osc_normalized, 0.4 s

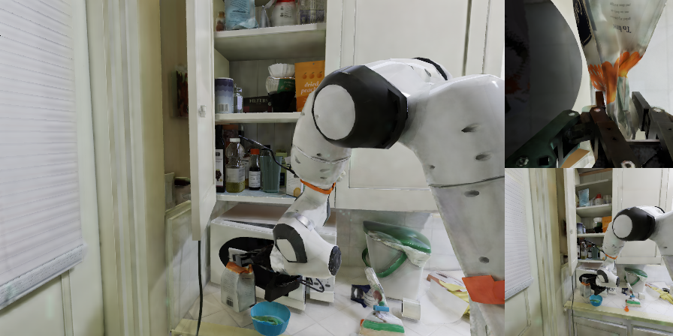R 679 6 189, 93 23 -28, -22 97 7, 32. Camera -64 418 568, 85 -52 -11, -52 -85 1

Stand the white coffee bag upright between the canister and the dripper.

[0.001, 0.001, 0.000, 0.005, 0.004, 0.004, 1.00]
